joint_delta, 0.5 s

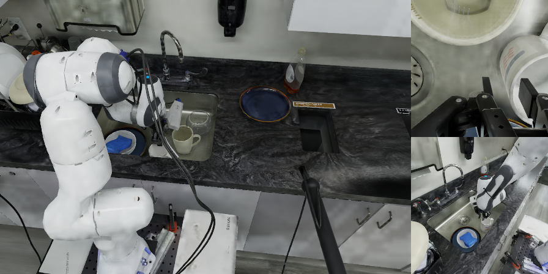R joints 17 18 -15 -141 11 158 -102, 479 4 -47, 0 0 -100, -100 -4 0, 33. Camera -263 -297 944, 62 9 -78, 14 -99 0

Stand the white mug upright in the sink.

R509298473528373272594499
